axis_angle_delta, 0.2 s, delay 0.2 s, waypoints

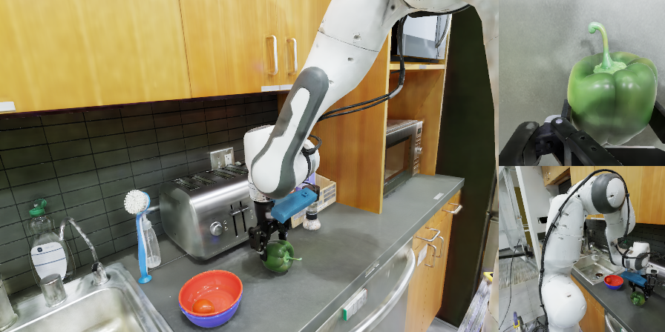R 491 11 44, -1 -7 -100, -2 100 -7, 74. Camera 25 478 470, 73 -63 -26, -67 -74 -8

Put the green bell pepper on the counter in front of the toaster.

position: 0.2 -0.5 0.0; rotation: -0.86 -0.46 0.23 1.5; gripper: 3.4
